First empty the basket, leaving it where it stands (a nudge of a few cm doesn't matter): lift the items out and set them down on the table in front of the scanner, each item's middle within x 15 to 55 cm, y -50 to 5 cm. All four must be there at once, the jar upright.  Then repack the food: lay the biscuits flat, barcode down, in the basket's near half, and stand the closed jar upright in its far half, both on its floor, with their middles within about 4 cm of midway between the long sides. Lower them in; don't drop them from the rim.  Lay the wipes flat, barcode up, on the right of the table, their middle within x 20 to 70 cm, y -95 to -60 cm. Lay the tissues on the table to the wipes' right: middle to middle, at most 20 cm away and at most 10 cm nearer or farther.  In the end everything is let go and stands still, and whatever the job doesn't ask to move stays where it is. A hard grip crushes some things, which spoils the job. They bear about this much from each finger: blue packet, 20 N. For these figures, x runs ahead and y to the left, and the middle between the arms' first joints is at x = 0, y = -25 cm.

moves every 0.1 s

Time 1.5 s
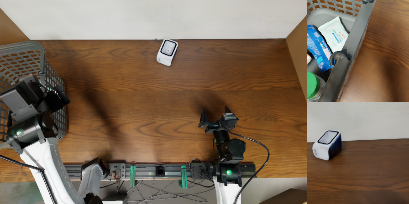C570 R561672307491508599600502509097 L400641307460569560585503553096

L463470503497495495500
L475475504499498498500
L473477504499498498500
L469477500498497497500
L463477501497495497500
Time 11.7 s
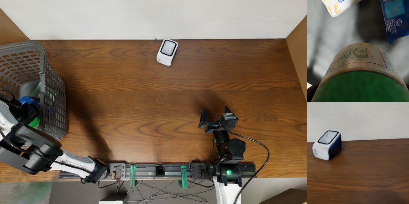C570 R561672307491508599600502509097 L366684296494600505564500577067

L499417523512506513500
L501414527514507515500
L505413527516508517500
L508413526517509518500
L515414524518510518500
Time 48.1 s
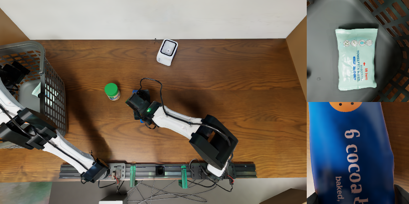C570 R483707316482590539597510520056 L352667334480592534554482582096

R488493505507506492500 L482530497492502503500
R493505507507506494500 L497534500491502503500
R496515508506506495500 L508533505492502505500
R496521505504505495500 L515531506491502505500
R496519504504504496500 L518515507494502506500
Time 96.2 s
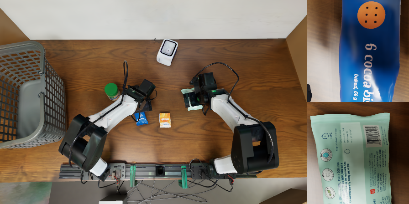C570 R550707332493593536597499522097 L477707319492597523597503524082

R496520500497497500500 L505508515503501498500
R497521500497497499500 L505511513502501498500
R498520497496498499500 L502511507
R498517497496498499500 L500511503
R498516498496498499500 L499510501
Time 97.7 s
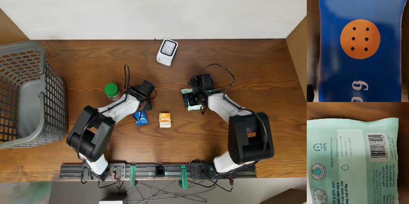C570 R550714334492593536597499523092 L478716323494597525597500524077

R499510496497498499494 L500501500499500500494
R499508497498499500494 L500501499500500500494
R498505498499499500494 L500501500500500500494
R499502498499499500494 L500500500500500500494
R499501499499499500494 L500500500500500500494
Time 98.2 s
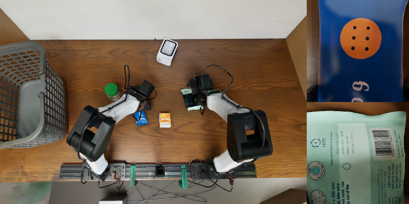C570 R549716334493594534597499525080 L478716323494597525597500524066

R500500499500500500494 L500499500500500500494
R500500500500500500494 L500499500500500500494
R500500500500500500494 L500500500500500500494
R500500500500500500494 L500500500500500500494
R500500500500500500494 L500499500500500500494
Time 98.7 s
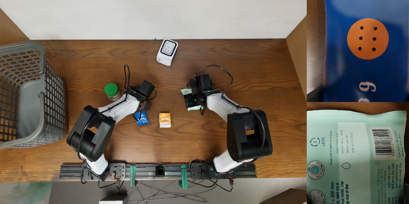C570 R549716333493594533597499525070 L478716323494597525597500524056

R500500500500500500494
R500500500500500500494
R500500500500500500494
R500500500500500500495
R500500500500500500495
R500500500500500500507
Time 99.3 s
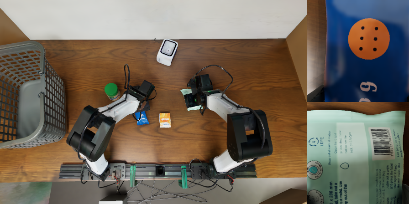C570 R549716333493594533597499525068 L478716323494597525597500524055

hold
hold
hold
R499495503 L504487507502500499495
R499490506502500501500 L508474514504500497508
R498485509 L507460515505500497500
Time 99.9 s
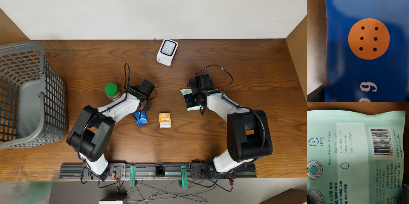C570 R549716333493594533597499525068 L477715323493597522597502524055

R498480512504500501500 L506448516507499496500
R497476515505500501500 L504441514508499496500
R497471517506500501500 L495441513508497496500
R497467518507500501500 L487445511507495497500
R498465517508500501500 L479449509506494498500
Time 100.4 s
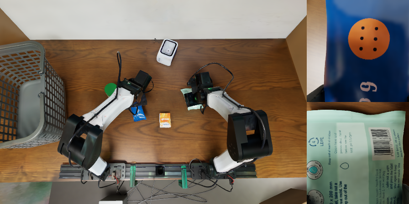C570 R549713333493595530597499525068 L473699324492597522596502528055

R498467516508500502500 L487461509506496497500
R499465516508501502500 L485462509507496497500
R499464515508501501500 L479462506506494498500
R501462514508501501500 L473457505506493499500
R501465515508501501500 L482462508507495498500
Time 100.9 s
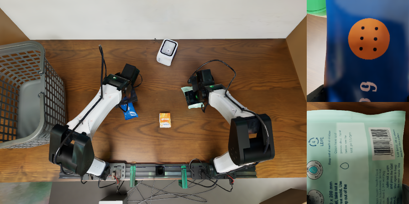C570 R549708334492595531597499525068 L463689323489597520593503537055

R504466514508501501500 L482461510508495498500
R507467512507501501500 L478460508508494499500
R509465511507501501500 L472455508508493499500
R508467513508502501500 L481461508509495499500
R511470513508502501500 L480462508509495499500
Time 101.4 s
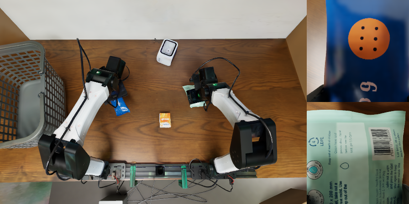C570 R551704333493595531597499525068 L453679324488597521589501545055

R514473511507502501500 L476461506508495500500
R518474510506503500500 L470456506509493500500
R513474511507502500500 L479462506509495500500
R513475511507502501500 L478462505509496500500
R516476510507502501500 L474462503508495501500
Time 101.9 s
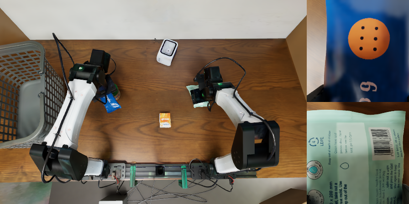C570 R556703333493595530597500523068 L443669324486597522585501553055

R519477509507502500500 L468458503509493501500
R514477509507502500500 L478464504510496501500
R513479508506501500500 L477465503510496501500
R516481506505502500500 L473464500509495501500
R519482506505502500500 L467459500509494501500
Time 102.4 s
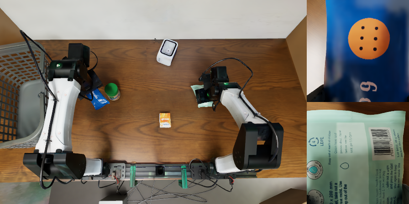C570 R561702333494595530598499521068 L430660324483595524579499561055

R515481507506502500500 L477465501509496501500
R514482507506502500500 L477467501509497502500
R515483505505502500500 L474468498508496502500
R519483504505502500500 L467463497509495502500
R515483504505502500500 L476470499508497502500
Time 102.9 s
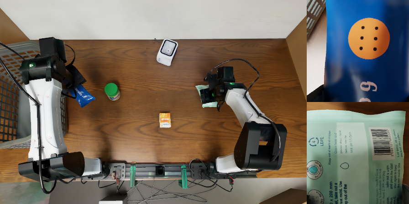C570 R567702332495595530598499518068 L418650322479593529573496568055

R515484504505501500500 L476473499507497502500
R516485503505501500500 L473473498507497502500
R519485503504502500500 L465470498507495502500
R514485503504502500500 L475478500505498502500
R514486503504502500500 L475482500505498502500
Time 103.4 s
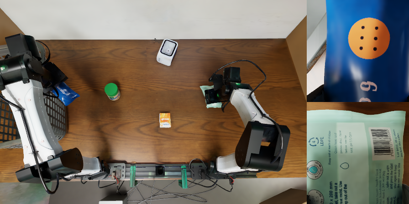C570 R572702332495595530599500516068 L406642320475591533568493573055

R516486504504502500500 L471482498505498502500
R520487503504502500500 L463479496506496502500
R515487504504502499500 L474483498505498502500
R515487504504501499500 L475486498504499502500
R516488504504502500500 L471487497504499502500
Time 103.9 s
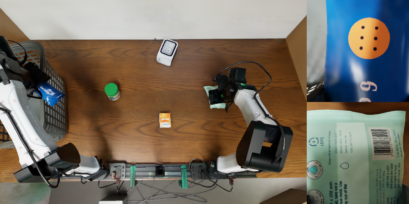C570 R577702331496595530599500514068 L392637317471589534563490577055

R521488504504503500500 L462486495505497502500
R516488505504502500500 L473488497504499502500
R515488506504501499500 L474491497504500501500
R517489506504501499500 L470492496504500501500
R521489506504502499500 L462493493503499501500
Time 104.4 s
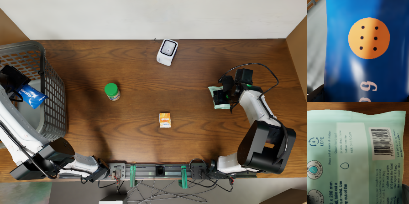C570 R582702330497595530599499512068 L377636313468588534557489581055

R517489506504502499500 L473494498
R516490507504502500500 L476500497501501501500
R518491508504502500500 L474505495501500500500
R522491507504502500500 L466509492500498499500
R517490508504501499500 L474505497
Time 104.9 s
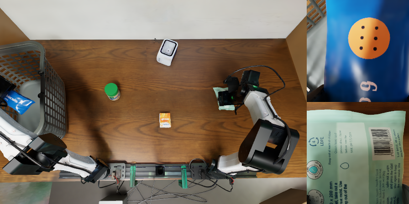C570 R588703329497595530600500509068 L365640308470590530553490584055

R517489509504501499500 L481513500500500500500
R519490510504502499500 L485519500499500500500
R523490509504503499500 L484530496497498498500
R518490508504502499500 L490523496497498498500
R518490508504501499500 L493526496497498498500
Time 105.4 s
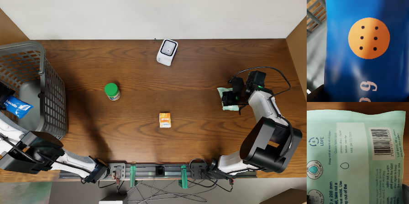C570 R593703329498595530600500507068 L359650307472592527551491585055

R519491509504502499500 L494533497496498498500
R522492508504502499500 L496541494495497497500
R518491508504502499500 L498526495496497499500
R519491509505502499500 L499523494497496501500
R520492510505502499500 L497526494497496502500
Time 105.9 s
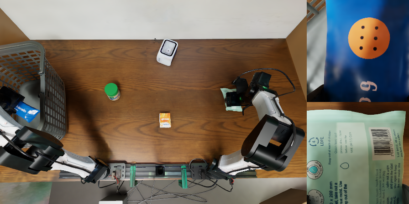C570 R597704328498595530600500505068 L358666306477595520550494587055

R523494509505502498500 L500533492496495501500
R518493509504501498500 L501519493498495502500
R516495509504501498500 L500518492499494502500
R516498509504501499500 L499520493499492503500
R519501508504502499500 L500528491498490502500
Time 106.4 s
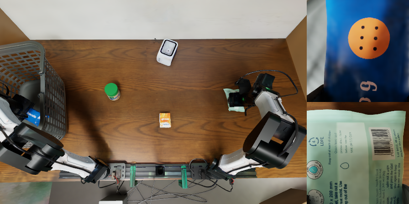C570 R602707328499595531600500504068 L358682303478597514545497589055

R515499507504502499500 L500518492499491502500
R512501507504501499500 L499519492499491502500
R509504506504501499500 L496524493500490503500
R508510503 L497531491499488502500
R506510498 L498524491498490501500
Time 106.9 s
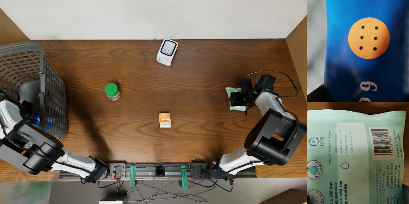C570 R605710331501594534600498503068 L359694301477597511537498593055

R504510497 L498523493498492500500
R504508498 L497524496499494501500
R504508499 L499527495499494500500
R504507498 L500524495498495500500
R504506499 L499519496498496500500
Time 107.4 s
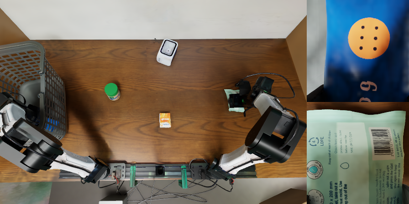C570 R605713330501594534600498503068 L359702300477597510533498594055

R504503499 L498513497498496501500
R504503499 L498511497499497501500
R504503499 L498511497499497501500
R504503499 L499512498
R503503498 L499513498
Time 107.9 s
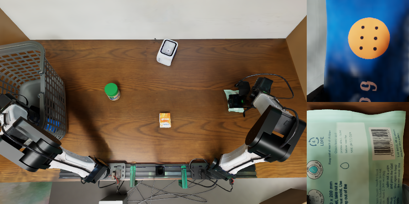C570 R605714330501594534600498503068 L359706299477597509532499595055

R503503499 L499514498
R504503499 L499512497
R504502499 L499508497
R503501499 L499505498
R504500499 L498504498
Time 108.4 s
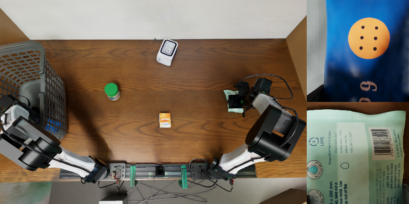C570 R605715330501594534600498503068 L359708299477597509532499595055

R504500499 L498504498
R503500499 L498504498
L499503498
L499502499
hold
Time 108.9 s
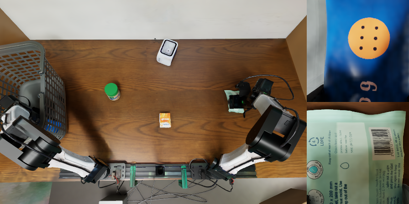C570 R606715330501594535600498502068 L359709299476597508530500595055

hold
hold
hold
R500500500500500500522 L500500500500500500522
R500500500500500500522 L500500500500500500522
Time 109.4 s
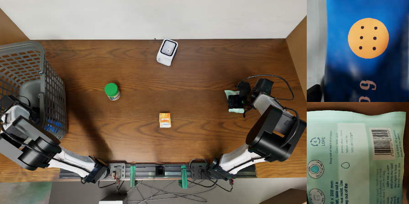C570 R606715330501594535600499502083 L358709299476597507529500596071

R500500500499500500511 L500500500500500500511
hold
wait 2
R503490504501500499500 L496487504502500502500
R506480508503500498500 L492473508503500503500
R509464510505500497500 L495451507503500504500
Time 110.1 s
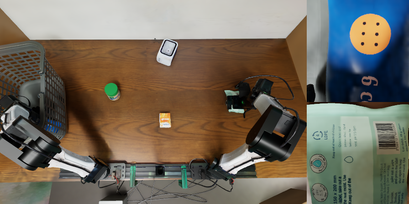C570 R605715329499595532600500502089 L359708298478597506529501596076

R511450511506500496500 L496431507504500505500
R508439507507500495500 L499416510506502506500
R507448509508500495500 L495430511507502508500
R505448505507500495500 L498431513508503508500
R495459499504500497500 L504438512507504505500
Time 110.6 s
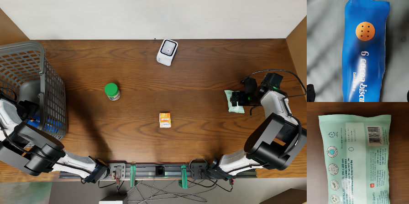C570 R605702327499595532600500502089 L360688298477597506529501596076

R487463498504500497500 L505435516508506505500
R483465500504500497500 L504432520511507507500
R486473501503501497500 L505446517510506506500
R483480500502502497500 L508448516510508506500
R479485497501502497500 L511446516509509506500
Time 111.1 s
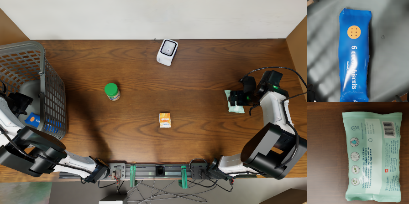C570 R599695326499595532600500504089 L360672301475596511532497595076

R473487493499502498500 L512438519510510507500
R479490492499503498500 L509447516510509507500
R480493492499504498500 L514448515510510507500
R477494490498504498500 L521449514509512506500
R472495488498503499500 L526442517510514508500
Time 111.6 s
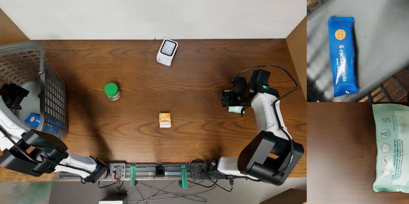C570 R588694323498596529600501505089 L364659306472594519541494591076

R481494492500503498500 L521450513510511508500
R481492492500504498495 L526453511510512508516
R476492492499504498495 L533457510509515508516
R471491491499503498495 L540455512509517508508
R469491491500504498500 L545458511509519508500
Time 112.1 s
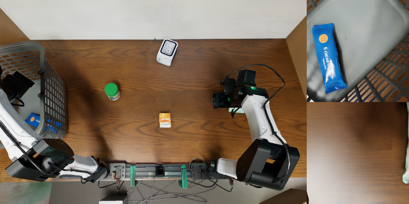C570 R577693321498597526600501506083 L373647312469590530554491583091

R469492490500504498500 L548464510507520508500
R472493490500505498500 L546472508506519507500
R472494489500505498500 L547481507504520505500
R470494489500505498500 L547486507502521505500
R473494489500505498500 L543488507502519504500
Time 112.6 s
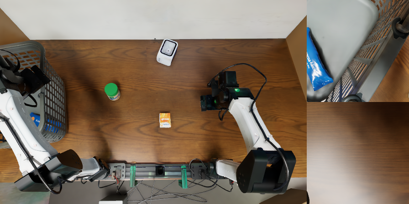C570 R563693317497597523600501507082 L390640316471587541573492568092

R473493490500506498500 L544490507501520504500
R471494489500506498500 L545493506501521504500
R474493491501505499500 L541494505500519504500
R474493491502505499500 L540499505500518503500
R473492491502505498500 L540504506499519502500
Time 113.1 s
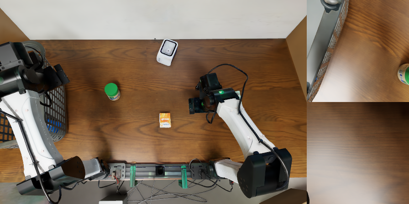C570 R550693313498598519600501507082 L406642321480587544587495549092

R474492492502505498500 L537506505498518502500
R476492493503506499500 L535510506498517502500
R476491495503506499500 L534514507498517502500
R473491495503505499500 L535519507497517501500
R482491499503505499500 L524510503499512501500
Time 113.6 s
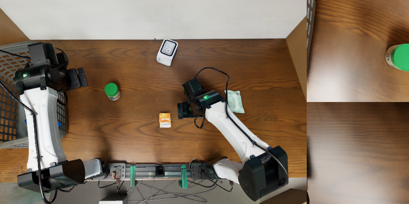C570 R538693308498599516600501506082 L419651325488590541595498531092

R481491502504505499500 L523512503499511501500
R478492500503505499500 L525517505499512501500
R472493498503504499500 L530525506497514500500
R480492501503504499500 L522516503498511500500
R480492501503505499500 L522518503498511500500
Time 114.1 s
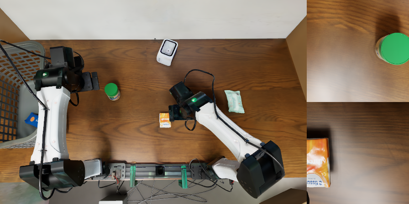C570 R529693305499599515600501505082 L428660328493592539598499519092

R477492501504504499500 L525523506498511500500
R471493499504503500500 L530531506496513500500
R479493501504504500500 L522523504497510499500
R480495501504504500500 L520524503497510500500
R477497501504504499500 L522526505498510499500
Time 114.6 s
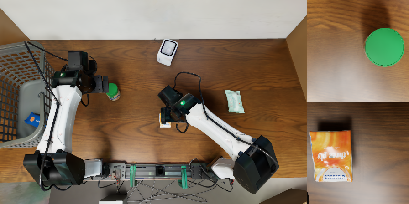C570 R520694302499599514600500505082 L436671331497593537600500509092

R474498500504503500500 L526530505497511499500
R478497502504504500500 L521526503496509499500
R485500506505504501500 L516521503498507499500
R489502509505504501500 L512517504499506499500
R493504508505503500500 L510516503499505499500
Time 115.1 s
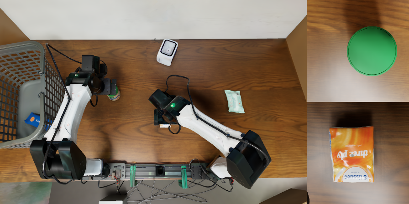C570 R514697301499599514600501503082 L441681333499594535600500502092

R495505505504502499500 L509514502499505500500
R497505504504501499500 L509511501499505500500
R499506503503501498500 L508509501499504499500
R500507501502501497500 L508509502500504499500
R501507501502501497500 L508509502500504499500
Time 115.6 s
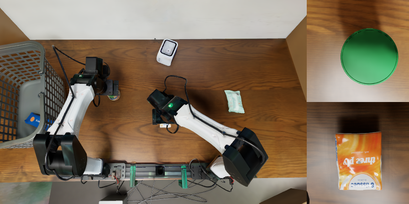C570 R512699302498599515600502503082 L442686335499594534600501501092

R500507501503501498500 L508509501499504499500
R501505501503501498500 L508507500499504499500
R502504500502501498500 L507504500500504499500
R502502500502501498500 L507501499500504499500
R502502501502501498500 L507500499500504499500
